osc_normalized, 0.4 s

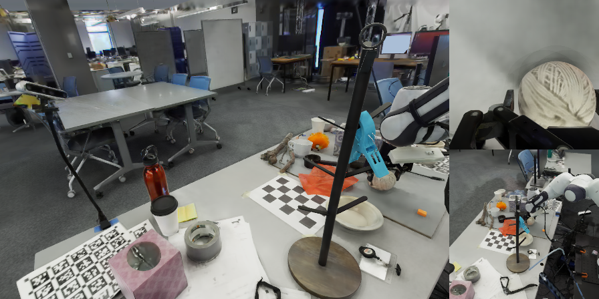R 611 -388 39, 6 -8 -100, 70 72 -1, 87. Camera 445 470 541, 71 -56 -44, -64 -76 -7

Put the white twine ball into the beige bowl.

[0.003, -0.002, -0.005, 0.000, 0.000, 0.000, -1.00]
